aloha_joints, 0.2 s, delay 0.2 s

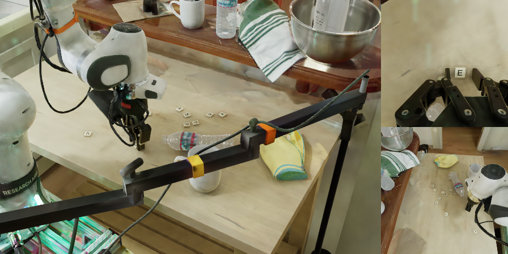R joints -6 -4 -9 -167 -2 164 7, 329 -81 14, 0 0 -100, 35 93 0, 44. Camera -375 -796 811, 64 48 -60, 60 -80 0
[-0.107, -0.065, -0.149, -2.914, -0.027, 2.862, 0.121, 0.49]

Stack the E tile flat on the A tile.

[-0.109, -0.068, -0.150, -2.917, -0.029, 2.862, 0.121, 0.05]
